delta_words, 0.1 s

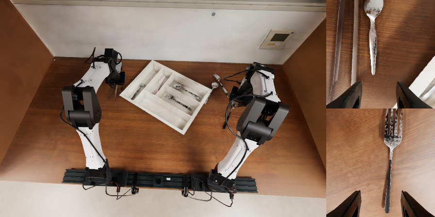R 376 726 399, -3 100 -2, 88 2 -47, 40. L -253 739 544, 0 96 29, 100 0 2, 35. Camera 819, 0 89 45, 100 0 0

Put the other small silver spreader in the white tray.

R right 10 down 3 near 2 cw 1 tipright 1 open 1 L up 2 away 1 open 1
